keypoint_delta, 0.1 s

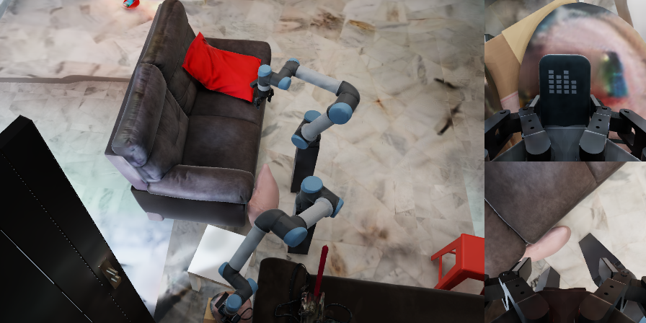R 133 2147 1905, 2 100 -1, 75 0 66, 85. L -73 2577 748, -11 99 9, 62 0 78, 57. Camera 3057, 0 82 57, 100 0 0

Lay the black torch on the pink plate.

R500500500 L501511499494500491506500507
